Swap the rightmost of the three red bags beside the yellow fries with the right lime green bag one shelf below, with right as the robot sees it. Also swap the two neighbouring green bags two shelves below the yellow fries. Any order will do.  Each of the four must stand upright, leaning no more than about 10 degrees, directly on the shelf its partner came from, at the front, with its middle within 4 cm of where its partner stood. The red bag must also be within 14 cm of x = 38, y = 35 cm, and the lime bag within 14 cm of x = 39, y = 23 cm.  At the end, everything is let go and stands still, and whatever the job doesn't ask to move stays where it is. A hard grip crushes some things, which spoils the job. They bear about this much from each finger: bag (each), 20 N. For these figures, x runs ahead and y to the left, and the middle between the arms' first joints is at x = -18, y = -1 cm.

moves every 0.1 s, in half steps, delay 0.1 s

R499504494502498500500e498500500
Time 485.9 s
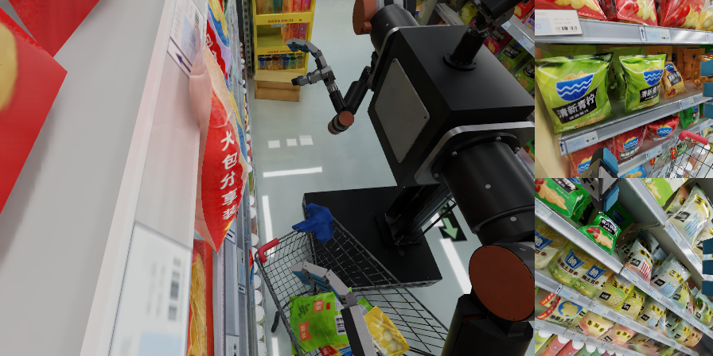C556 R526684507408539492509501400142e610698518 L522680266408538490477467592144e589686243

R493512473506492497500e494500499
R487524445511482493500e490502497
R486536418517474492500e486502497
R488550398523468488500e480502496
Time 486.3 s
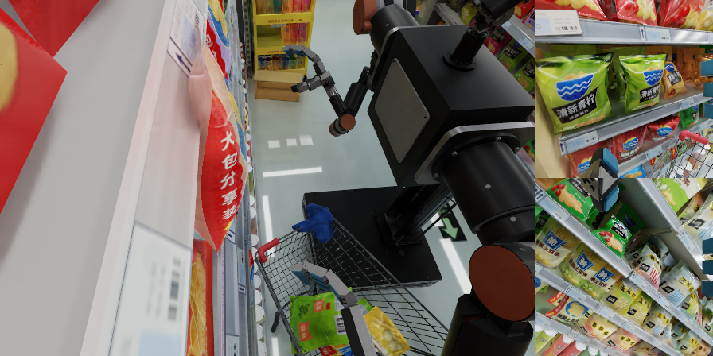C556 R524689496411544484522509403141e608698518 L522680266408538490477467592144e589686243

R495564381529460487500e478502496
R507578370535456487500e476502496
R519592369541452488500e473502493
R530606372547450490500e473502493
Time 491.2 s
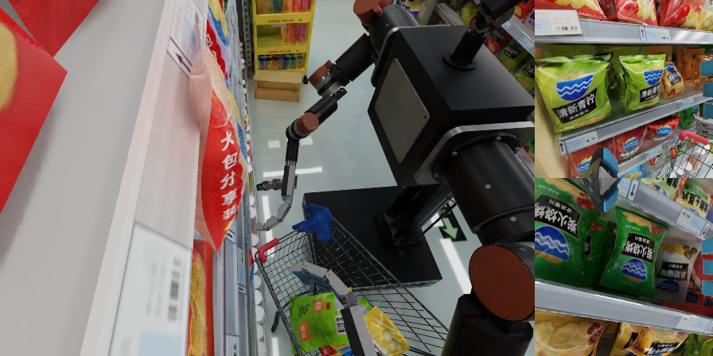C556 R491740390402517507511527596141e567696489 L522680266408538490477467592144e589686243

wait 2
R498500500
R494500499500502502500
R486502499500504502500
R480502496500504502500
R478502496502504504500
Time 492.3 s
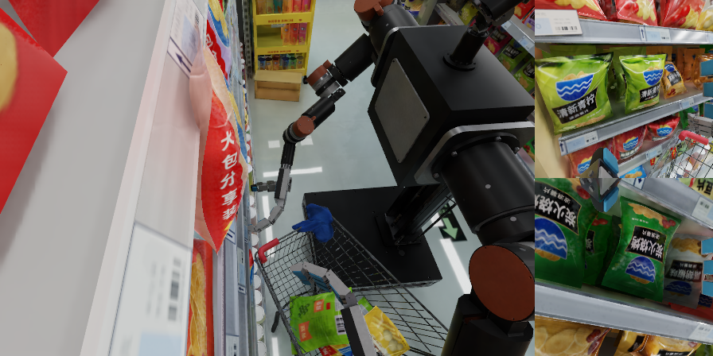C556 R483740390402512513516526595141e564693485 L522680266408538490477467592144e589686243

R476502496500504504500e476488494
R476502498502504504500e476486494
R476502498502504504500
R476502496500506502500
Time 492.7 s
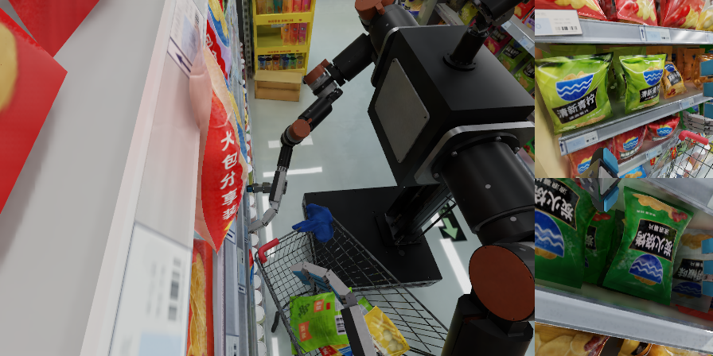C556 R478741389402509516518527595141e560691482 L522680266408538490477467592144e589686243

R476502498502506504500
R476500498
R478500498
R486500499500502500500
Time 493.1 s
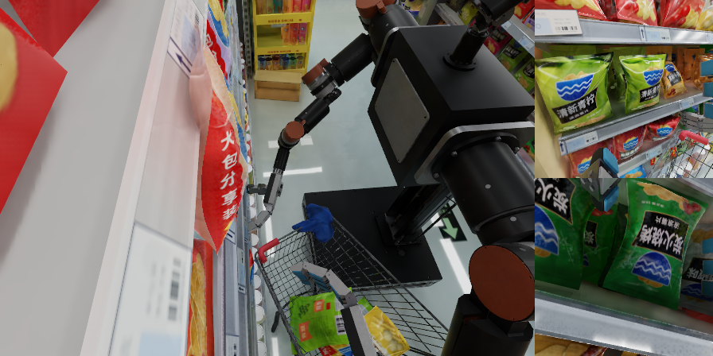C556 R473741388402507519520526594141e558688479 L522680266408538490477467592144e589686243

R488500501
R486500501
R486500501
R488498499
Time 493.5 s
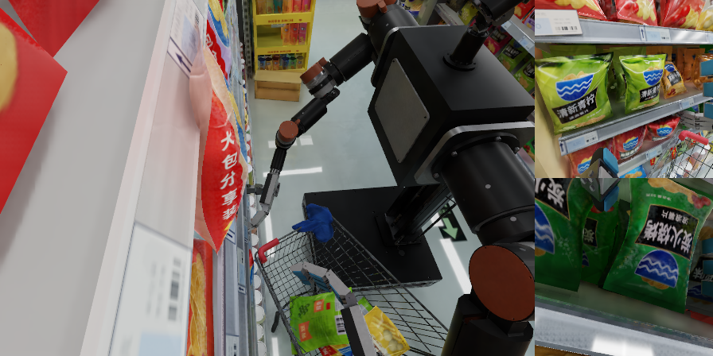C556 R471741389402507520521526594141e556685477 L522680266408538490477467592144e589686243

R486498499500502500500
R486500499
R492500499
R492500501
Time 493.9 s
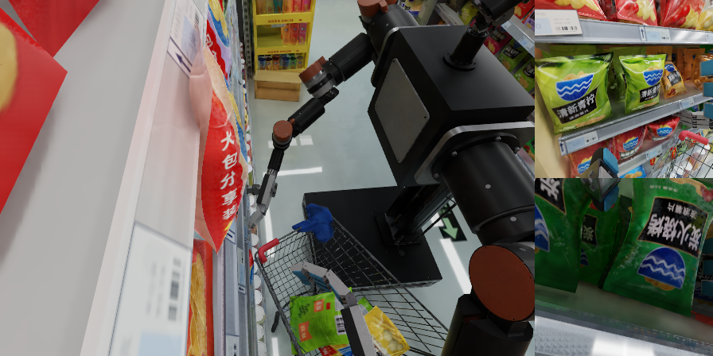C556 R468741388402507521522526594141e554683474 L522680266408538490477467592144e589686243

R490500501
R490500499
R494498499
R496498500500502500492
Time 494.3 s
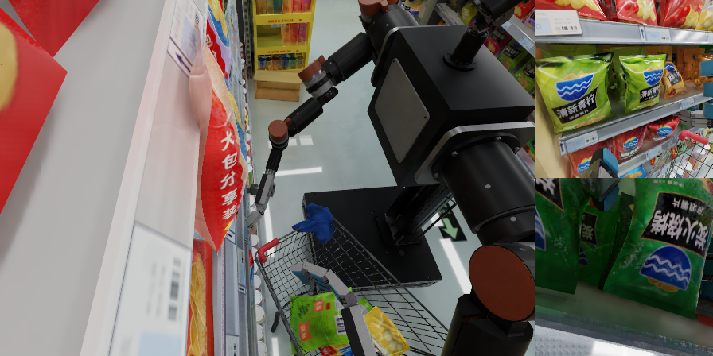C556 R467741388402507520521526594141e553681472 L522680266408538490477467592144e589686243

R496500500500502500492
R498500500500500500484
R498500500500500500492
R500500500500500500484
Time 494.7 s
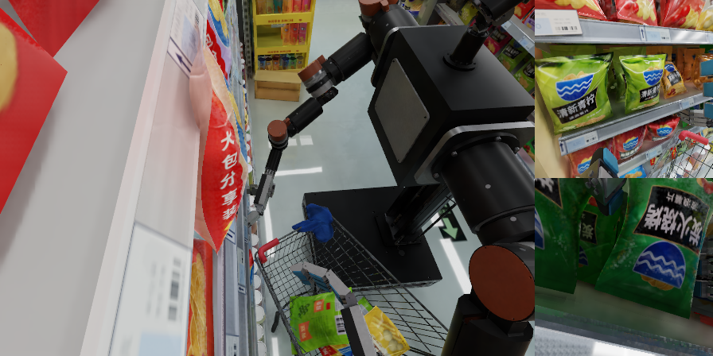C556 R466741388402507521522526594116e553680471 L522680266408538490477467592144e589686243

R500500498500500500484
R498500500500500500485
R500500498500500500489
R500496498
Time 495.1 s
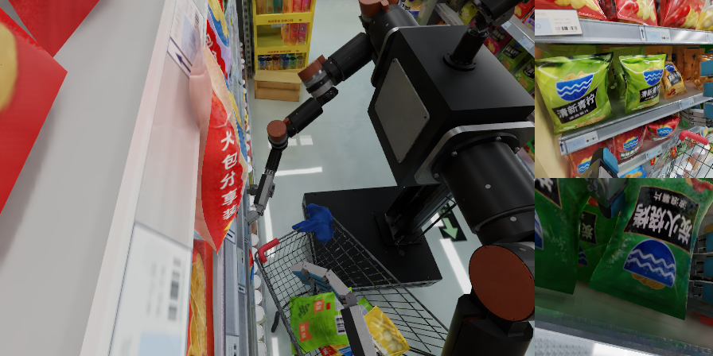C556 R466741388402506521522526594087e553680471 L522680266408538490477467592144e589686243

R500494498
R500490500
R500488500
R500490500
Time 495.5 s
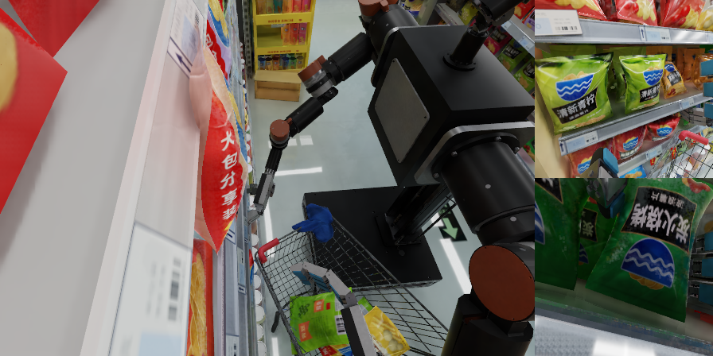C556 R466739388403507521522526594087e553681473 L522680266408538490477467592144e589686243

R500492500
R500496500
hold
hold
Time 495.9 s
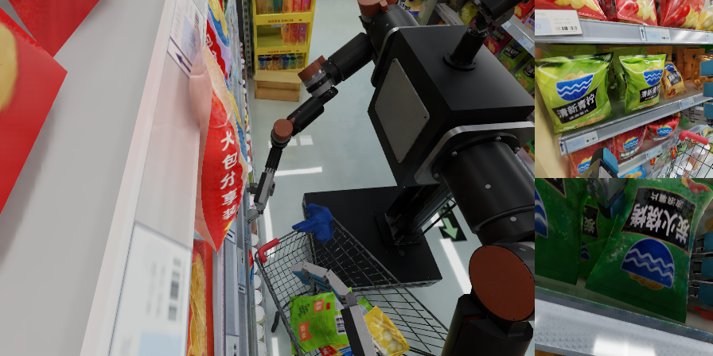C556 R466738388402506521522526594087e553682474 L522680266408538490477467592144e589686243

hold
R504500500500500498500
R508500501503500494500
R514500501505498490500
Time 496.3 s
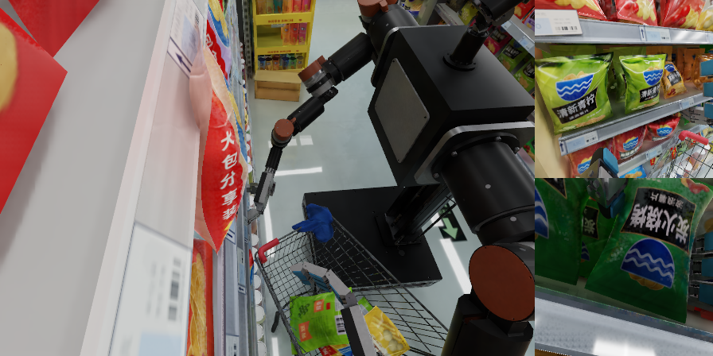C556 R467738388403509522523525594087e554683476 L522680266408538490477467592144e589686243

R520498504505496488500
R522496504503496488500
R522498504501498488500
R524498504501498486500
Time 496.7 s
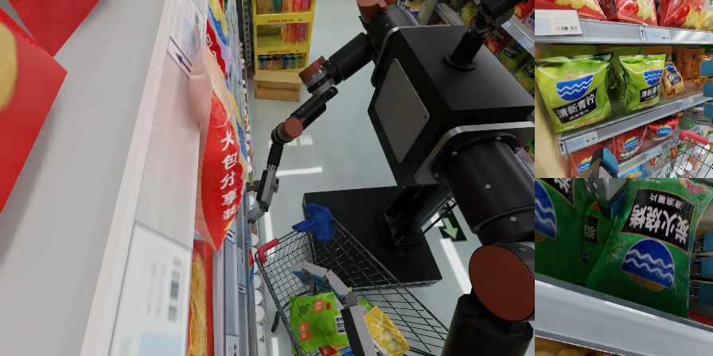C556 R472738389404518520523521595087e555685479 L522680266408538490477467592144e589686243

R524498506501496486500
R522498506501496486500
R524500506503498486500
R524502504503498486500
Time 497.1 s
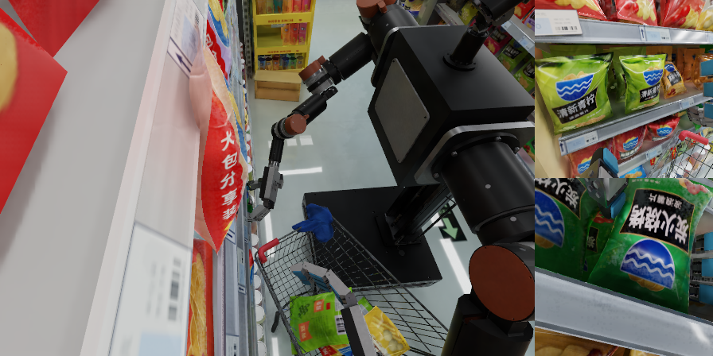C556 R477738390406529518524516596087e555687481 L522680266408538490477467592144e589686243

R522504502501496486500
R522506504501498490500
R522508506501500492500
R522512504501498492500e499504514
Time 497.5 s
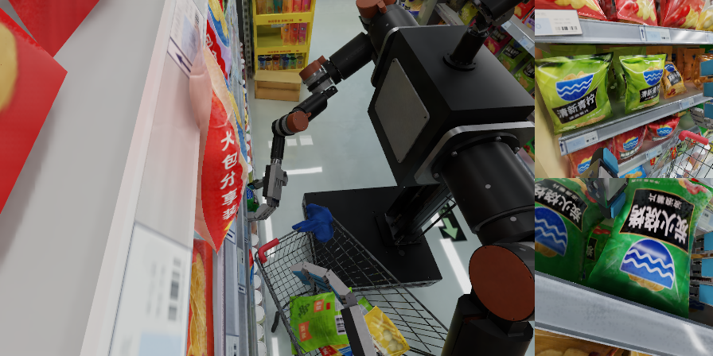C556 R482739391408536517523513596087e555688483 L522680266408538490477467592144e589686243

R522512504503498494500e497504514
R522508504502500496500
R522506504
R514504503
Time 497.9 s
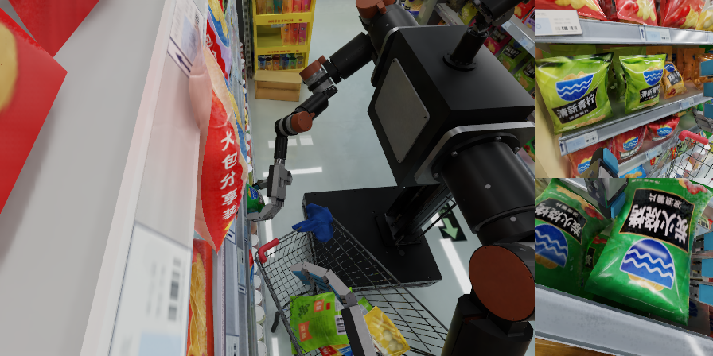C556 R486741392410539517524512596087e557689485 L522680266408538490477467592144e589686243

R514504501
R518504502
R516504504
R514502503e501506512
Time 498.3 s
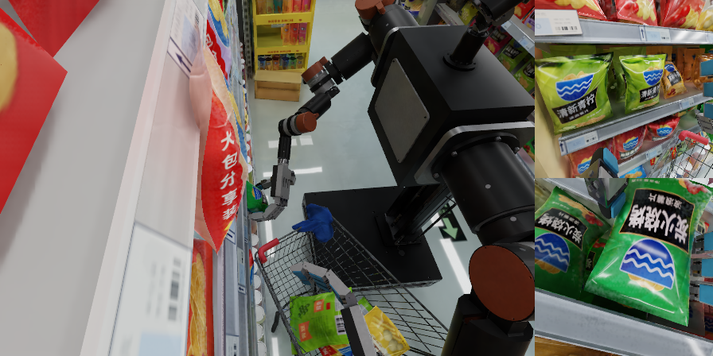C556 R489741392410539517524512596087e559691487 L522680266408538490477467592144e589686243

R514500503e501506512
R512500503
R512502501
R510500501
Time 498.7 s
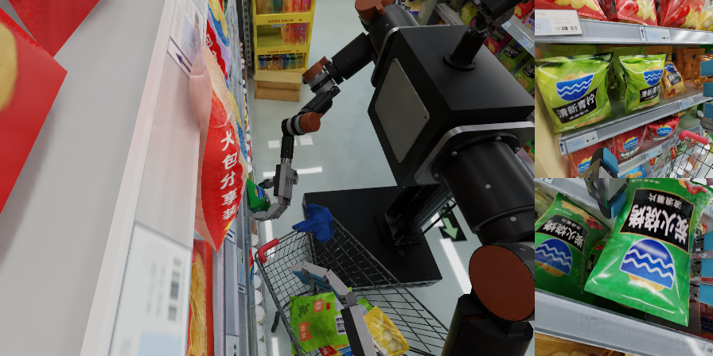C556 R492741393410539517524512596087e560692488 L522680266408538490477467592144e589686243

R510500501500500502500
R510500501
R510500501
R508500503500498502500
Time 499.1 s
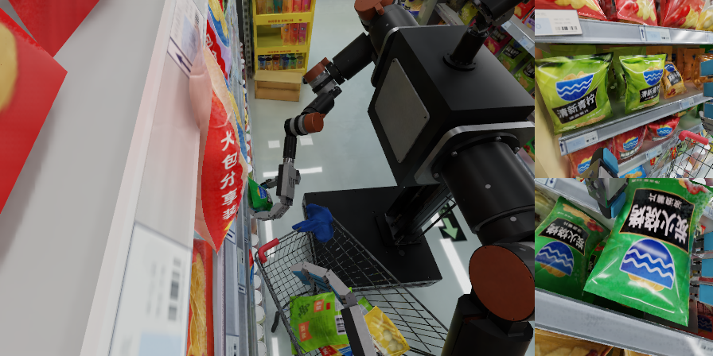C556 R494741393409538517524512596087e562694489 L522680266408538490477467592144e589686243

R506500503
R508494501499500506500
R512488501497500510500
R512492501497500510500
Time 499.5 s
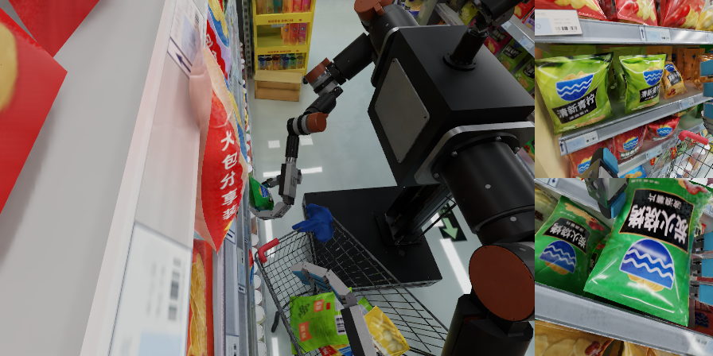C556 R495739394407534516522514596086e564695490 L522680266408538490477467592144e589686243

R508494503499500508500
R504498500
hold
hold
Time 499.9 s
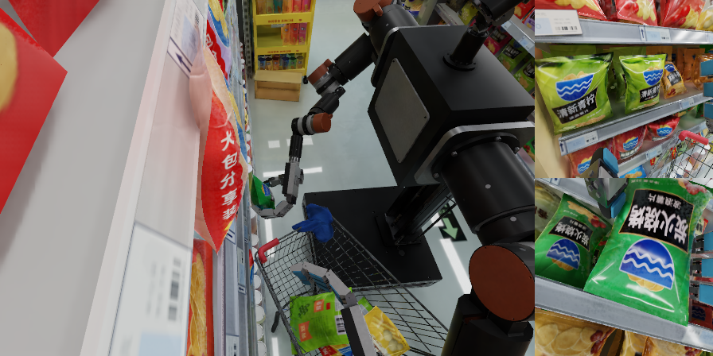C556 R496739394406531516522515596086e566696491 L522680266408538490477467592144e589686243

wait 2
R503488492e499498494
R505454472500498502500e492492483
R507412450499494506500e481484470
R512378439499494510500e476476459
R516354439499498514500e475472451
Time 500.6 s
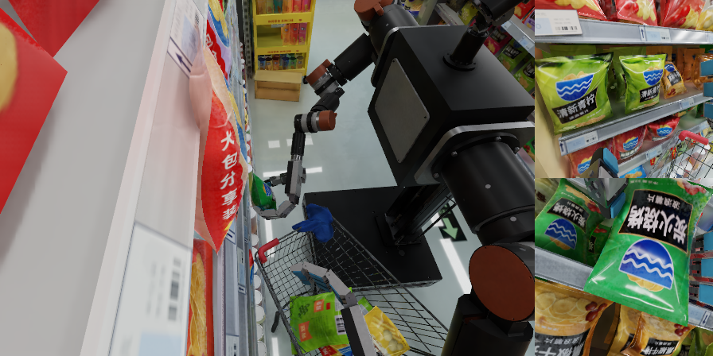C556 R498722385405528514519516597086e563693485 L522680266408538490477467592144e589686243

R519344448496502516500e477468450
R522348460495504514500e479468452
R525364472493506511500e482470458
R522392482493506509500e489476467
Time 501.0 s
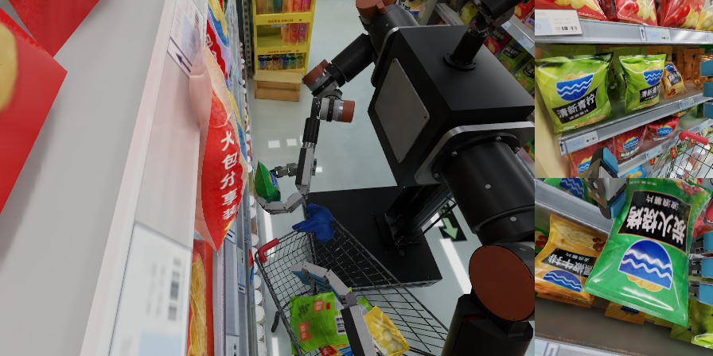C556 R503691377403520517521521595086e559687476 L522680266408538490477467592144e589686243

R515436489495504506500e494486479
R506476497e497494494
R500496500
hold
